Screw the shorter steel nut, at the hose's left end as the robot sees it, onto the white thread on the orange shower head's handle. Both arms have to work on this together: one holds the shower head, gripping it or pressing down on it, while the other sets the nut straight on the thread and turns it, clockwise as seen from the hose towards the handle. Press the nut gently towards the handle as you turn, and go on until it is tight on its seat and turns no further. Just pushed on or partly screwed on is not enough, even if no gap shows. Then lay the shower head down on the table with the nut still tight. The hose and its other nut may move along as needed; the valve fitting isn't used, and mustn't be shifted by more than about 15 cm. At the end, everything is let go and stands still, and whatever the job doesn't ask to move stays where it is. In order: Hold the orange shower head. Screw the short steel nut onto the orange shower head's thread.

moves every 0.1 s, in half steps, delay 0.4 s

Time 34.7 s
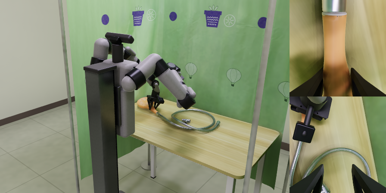C520 R548654712493585553577470557041e554634606 L512703734480597490411478459037e465593704

L501500502503500500518
L501500502503500500518
L500502497500500500516
hold
hold
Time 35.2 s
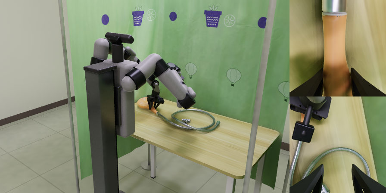C520 R548654712494585553577470557041e554634606 L512703734481598490411478459037e465593704

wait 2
L501482502
L505466503
L511432507500500500507
L511410507498498501507
L509398508500498500517
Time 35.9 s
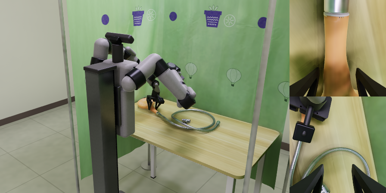C520 R548654712494584553577470557041e554634606 L512703735481598491411479459053e465592704

L507398505500498500514
L504438502500500500508
L501476502
L498500494
L496504493
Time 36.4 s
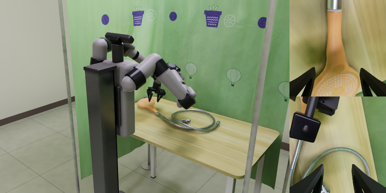C520 R548654712494584553577470557041e554634606 L514686736480598492411479460068e463582703

L496504495
L496502495
L496502495
hold
hold
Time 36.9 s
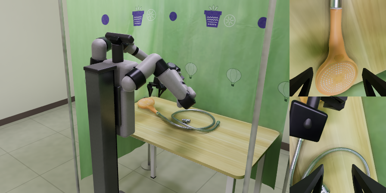C520 R548654712494584553577470557041e554634606 L516679737481598493411480459072e461577702

hold
hold
hold
hold
hold
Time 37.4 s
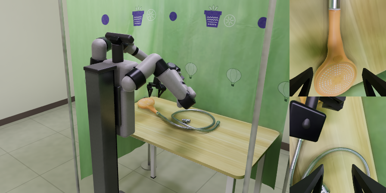C520 R548654712494584553577470557041e554634606 L515679736481598492411479459072e461578702

hold
hold
hold
hold
hold
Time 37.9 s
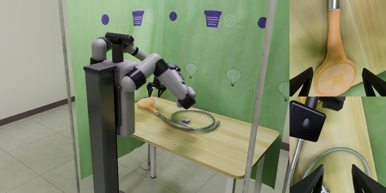C520 R548654712494584553577470557041e554634606 L515680736481598492411479459072e461578702

hold
hold
hold
hold
hold
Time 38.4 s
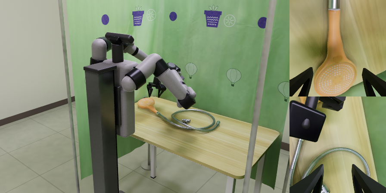C520 R548654712494584553577470557041e554634606 L515680736481598492411479459072e461578702

done
